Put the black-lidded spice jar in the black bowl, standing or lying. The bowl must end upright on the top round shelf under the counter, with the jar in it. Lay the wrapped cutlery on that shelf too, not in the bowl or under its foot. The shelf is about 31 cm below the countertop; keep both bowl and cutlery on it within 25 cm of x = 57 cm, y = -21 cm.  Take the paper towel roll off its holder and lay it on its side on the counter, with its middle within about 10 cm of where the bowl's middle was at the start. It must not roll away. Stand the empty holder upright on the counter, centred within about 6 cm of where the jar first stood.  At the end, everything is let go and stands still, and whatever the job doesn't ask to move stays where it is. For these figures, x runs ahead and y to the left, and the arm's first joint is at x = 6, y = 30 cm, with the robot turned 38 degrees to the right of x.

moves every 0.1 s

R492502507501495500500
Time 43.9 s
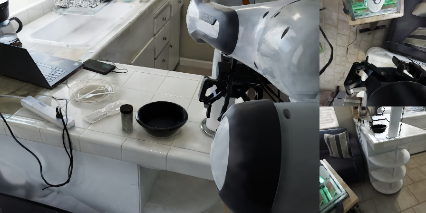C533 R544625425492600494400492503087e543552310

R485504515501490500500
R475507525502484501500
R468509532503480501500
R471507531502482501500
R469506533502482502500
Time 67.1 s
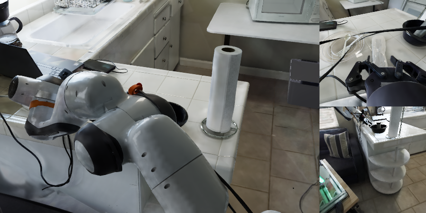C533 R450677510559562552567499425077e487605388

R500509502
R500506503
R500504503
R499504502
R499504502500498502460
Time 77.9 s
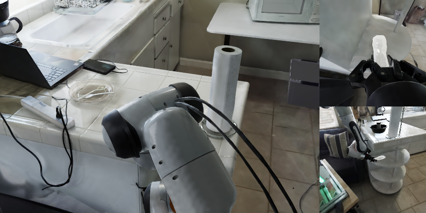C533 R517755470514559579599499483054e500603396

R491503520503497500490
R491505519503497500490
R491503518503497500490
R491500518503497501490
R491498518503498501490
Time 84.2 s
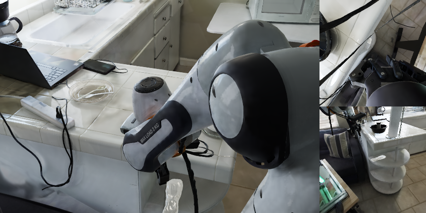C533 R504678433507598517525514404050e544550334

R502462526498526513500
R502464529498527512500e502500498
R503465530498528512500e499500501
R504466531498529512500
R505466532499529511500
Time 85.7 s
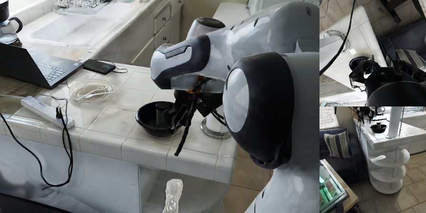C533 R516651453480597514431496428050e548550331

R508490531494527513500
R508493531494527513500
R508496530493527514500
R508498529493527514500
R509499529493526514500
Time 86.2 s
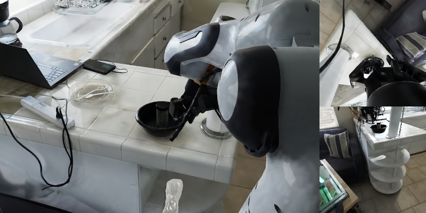C533 R520650458468594515414479453050e547550335

R510500529493526514500
R510500529492526514495
R510500529492526514495
R510499530492526514500
R511499530493526513500
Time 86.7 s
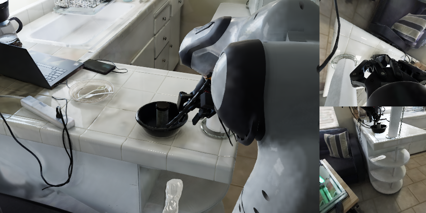C533 R524651462457589518410460483045e546550339

R512500530493526513500
R512500529493526513500
R513500530493526514500
R513500530493526513500
R510499527495520510500
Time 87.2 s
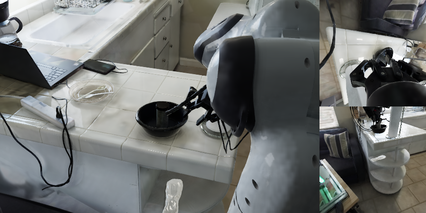C533 R527653467449582524417445512045e545551343

R509499526496518508500
R509499525496516508500
R510499526496517508500
R511499526496517508500
R511499526496517507500
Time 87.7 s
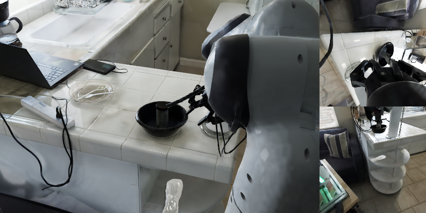C533 R529653469445578529427438529045e545551345

R509499524497513505500
R509498523498511504500
R508498522499510503500
R507498521499508502500
R507498520500507501500
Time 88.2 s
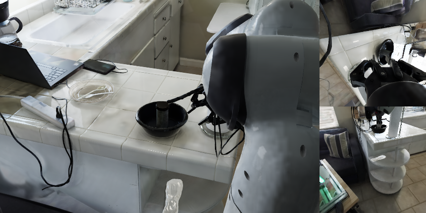C533 R530654471443576531433436537045e545551346

R506498520500506500500
R506498519500505500500
R506498519501505500500
R505499517501504499500
R504500513
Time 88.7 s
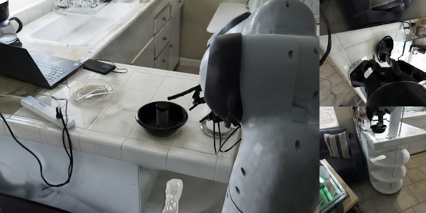C533 R532653474444576533435435539045e544552347

R501501507
R499500503
hold
R499499498
R500499498
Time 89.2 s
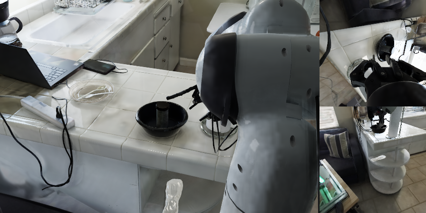C533 R532653476446577534435436540045e543552349

R500499498
R499499498
R499499498
R499499498
R499499498
R499499498
R499499498
R499499498
R499499498
R499499498
R499499498
R499500498
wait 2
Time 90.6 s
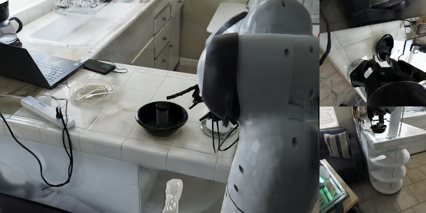C533 R532653476445576534435435540045e543552349

hold
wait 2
R494510505
R487519511
R482527515
R482532517
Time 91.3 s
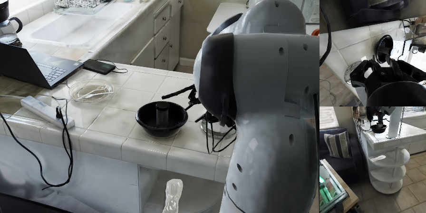C533 R528656477444575535436434540045e542552351

R485532517
R489528517499499498495
R492522518500499498495
R494517517
R496514516
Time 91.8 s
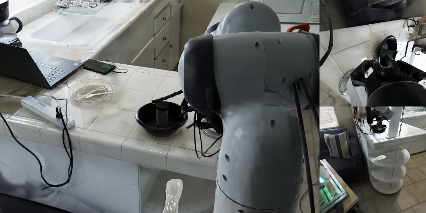C533 R523664479444576534436435540040e537554357

R497512514
R497512513
R497512513
R496512513
R497511512
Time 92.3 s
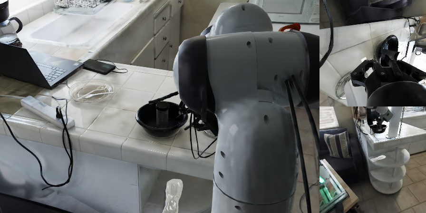C533 R521666480444576534436435540040e536555360

R498509512
R500507511
R501506510
R501505509
R501505509500500499460
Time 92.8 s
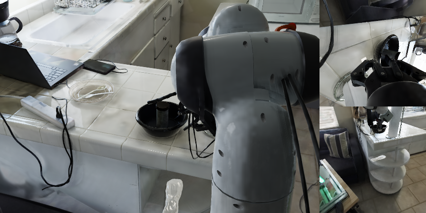C533 R520667481444576534435435540039e535556361

R501505508500500499460
R501505506500500500462
R500503503500500500471
R501501501500500500480
R501499500500500500489
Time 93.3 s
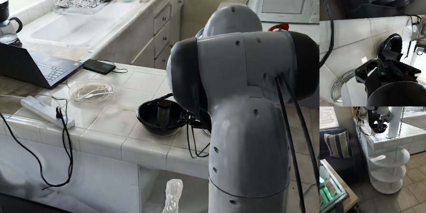C533 R520669483445576534435436540010e534557363

R501498499500500501490
R501498498500500501490
R501498498500500501490
R500498498
R499498498
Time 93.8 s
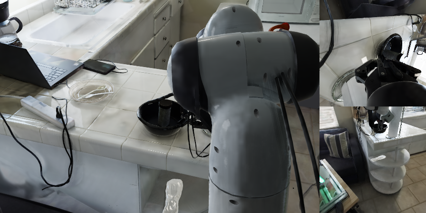C533 R521669484445576534435435540010e534557363

R498498498
R498498498
R498498498
R498498498
R498498498
R498498498
R499498498
R499498499
R500498499
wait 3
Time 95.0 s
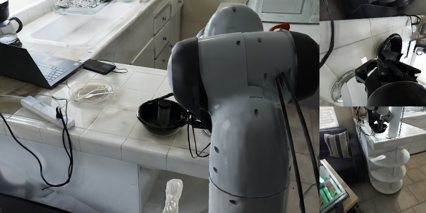C533 R521669483445576534435435540010e534557363

hold
hold
hold
hold
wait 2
R499488496499500498490
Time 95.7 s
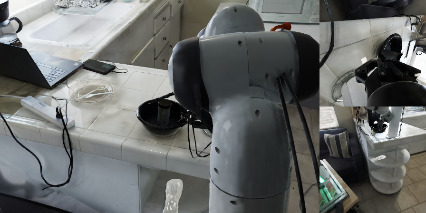C533 R521668483444576534435435540010e535556362

R498475491498500496490
R505465477497500494490
R511459464496501494490
R519469456497502496490
R525481453498502498490
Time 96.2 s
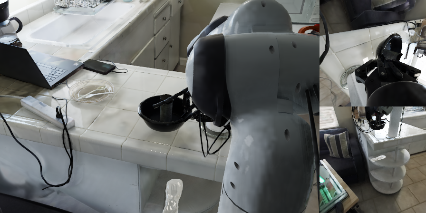C533 R523658476447580530431439540010e540553352

R529493453499503498490
R524499464499503498490
R525501467500503498490
R526500468500502498490
R530500465500502498490
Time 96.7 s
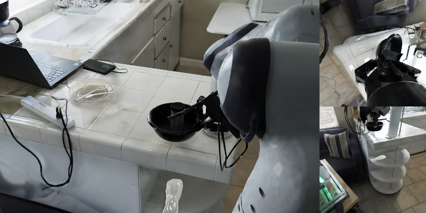C533 R532657460447580530431440541010e549551337

R526499473500502498490
R528497473
R531497473
R536498471
R529498476
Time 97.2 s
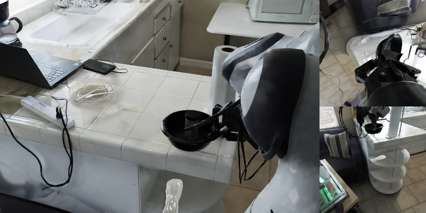C533 R543657450449580531431440542010e553551326

R532497477
R535497478
R542498477
R535499482
R537499484
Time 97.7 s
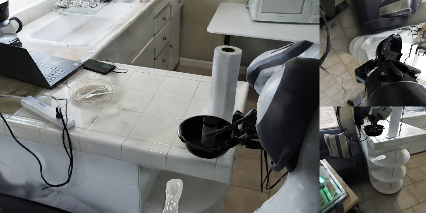C533 R555656442448580531432440542010e556552319

R539499486
R545499485
R539498489
R542497491
R545497491
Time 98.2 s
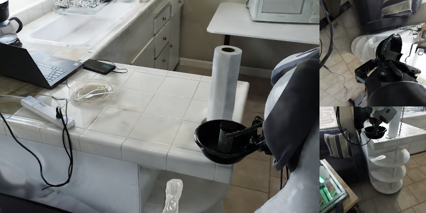C533 R566657437448579532433439541010e557553317

R551498490
R544499492498500498490
R547501492497500497490
R549502491497500497490
R555503490496500497490
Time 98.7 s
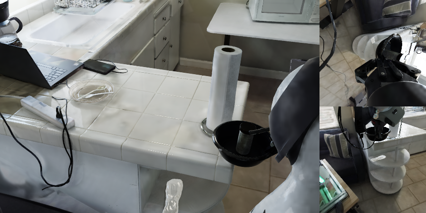C533 R579656432447578534433437540010e558553317

R547503492496500497490e497496528
R549507493496500496490
R550512495496499497490
R554516496496499497490
R545514500496500498490
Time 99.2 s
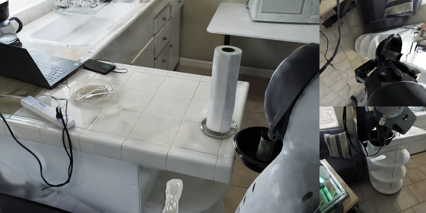C533 R595658427446577534434437540010e558552326

R540522506496499497490
R535530513496498497490
R536539515496497497490
R532535513495498496490
R530541514494497495490
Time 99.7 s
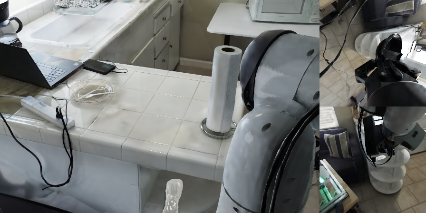C533 R602667429444575535435434538010e555554348

R525544516495497496490
R523547518496497498490
R520539514496497498490
R520542514495497498490
R519543516496497499490
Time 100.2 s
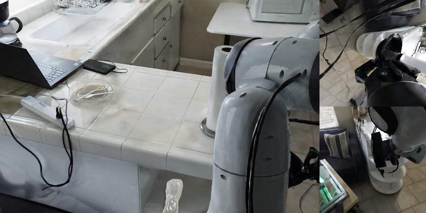C533 R606681433444576533434435536010e554561369

R518547519497497499490
R516539515497497499490
R516542514497497500490
R516544516497497500490
R516548518498497500490
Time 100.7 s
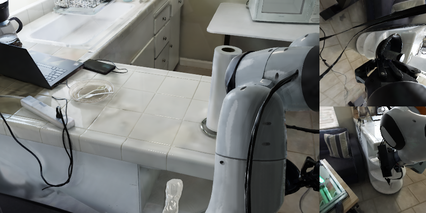C533 R608693438442575532434434535010e557570381

R515541514497497500490
R514544514497497500490
R514546515498497501490
R514550517498497501490e523543527
R513542513498497501490
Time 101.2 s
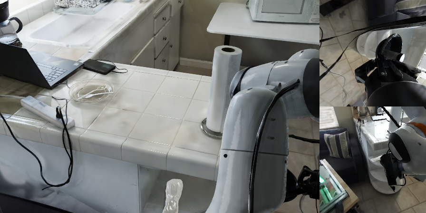C533 R610706443441574532434433533010e562580390

R512545514498497501490
R511547516498497501490
R510551518498497501490
R508544514498497501490
R502546516498497501490
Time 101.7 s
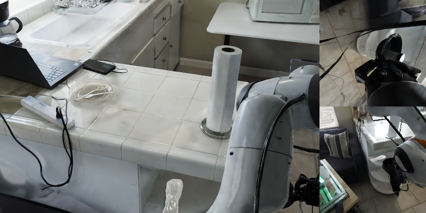C533 R612721448439573531434431530010e568593396

R497546518498497501490
R492549521498497501490
R494541516498497501490
R487539517497498500490
R481536518497498500490
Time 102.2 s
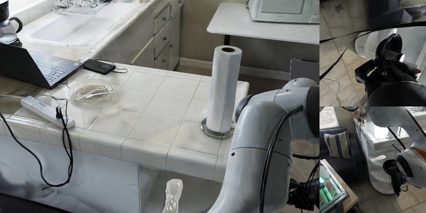C533 R607732455435570530435429528010e570602400

R474535521
R480530517497499498490
R475526515496500498490e490511508
R471522515496500497490e487506507
R464519516496501498490
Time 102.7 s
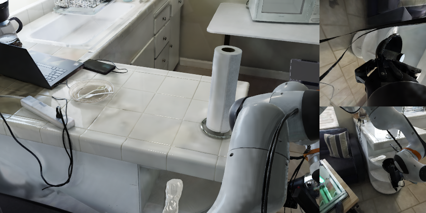C533 R596738462434569529435428525010e567605402

R471515512496501498490
R467512510495502498490
R465510510495502498490
R459509511496502498490
R467508507496502498490
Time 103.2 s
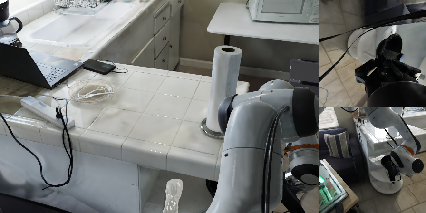C533 R583740469434569529435428524010e562604404

R465507507495503498490
R464507507495503498490
R462507508496503498490
R470507504496502498490
R473509503496502497490
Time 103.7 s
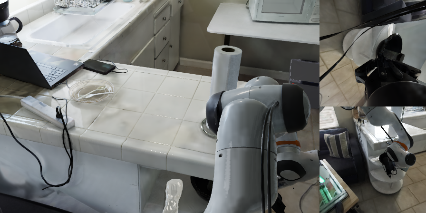C533 R570740475433569529435428524010e555603405

R477510502495503497490
R479510501496503498490
R481510500496503498490
R487513498496503498490
R493515497496503498490
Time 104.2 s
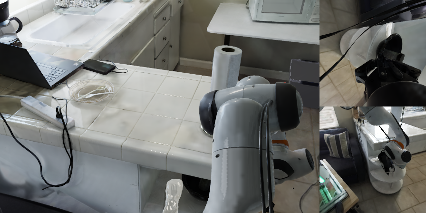C533 R562741477434569529436428525010e552603405

R496517495495502498490
R498518495495502497490
R499520495495502497490
R500523495496502497490e500511504
R500524495496502498490e501512504
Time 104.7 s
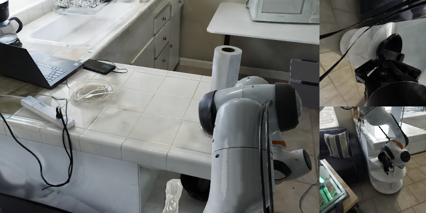C533 R561743477434569529435428525010e552603406

R500522495496502498490
R502519496496502498490
R503517497497502498490
R503515498497502498490
R503515498497502498490
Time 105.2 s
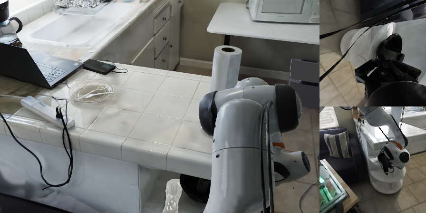C533 R561744477434570529435428526010e552604406

R503515497497501498490
R502513498497501499490
R502510499
R501506501
R501502501
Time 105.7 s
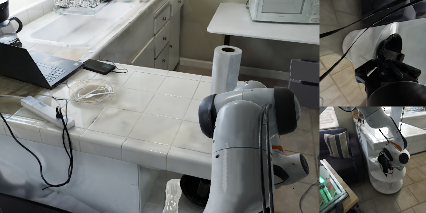C533 R561748476436571528435430529010e552606407

hold
hold
hold
hold
hold
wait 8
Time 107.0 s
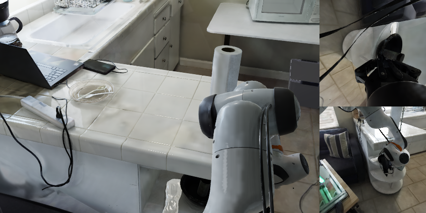C533 R562748476436571528435430529010e552606407

hold
hold
R500499500500500500530
R500499500500500500530
R500499500500500500529
R500499499500500500520
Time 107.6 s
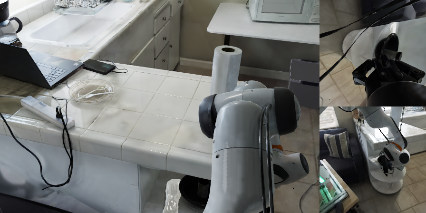C533 R561748476436571528435430528031e552606407

R500500499500500500512
hold
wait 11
R509489496
R518480492
R528473485
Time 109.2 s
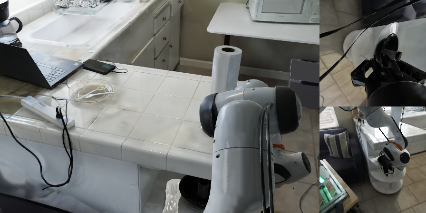C533 R564746475436572527434430528039e553604406

R534469480
R536469476
R525478482
R528474477501500500508
R532468472501499500508
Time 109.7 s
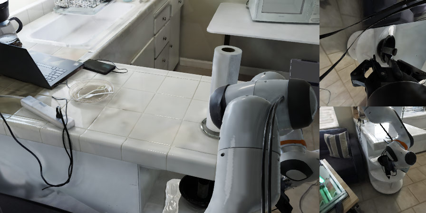C533 R577737468436572528434431530044e557597402

R531452470502499498512
R528437473503499497505
R515425480504500496510
R504418485505500496505
R494416488505500495510e483435448
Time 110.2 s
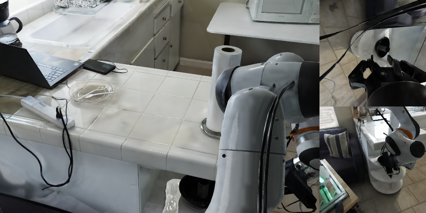C533 R587715460439574530431432527057e557581391

R490416489504500495506e482437442
R491418491504502494510
R493418492504503493505
R493419494505503491509
R493419496506503490506
